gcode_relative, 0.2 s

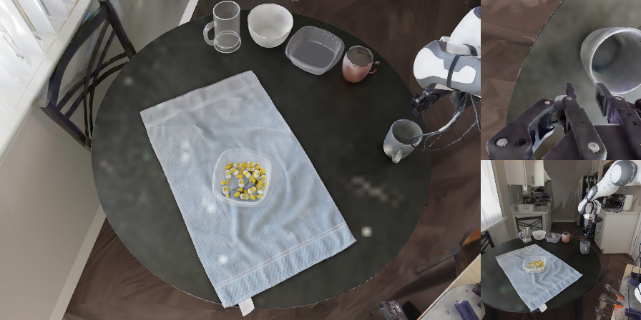R 511 -418 149, 1 3 -100, 15 99 3, 26. Camera 329 394 1116, 35 -29 -89, -64 -77 0

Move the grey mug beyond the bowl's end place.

G91 G1 X-5.6 Y5.9 Z0.9 A0.0 B0.0 C0.0 S41.5
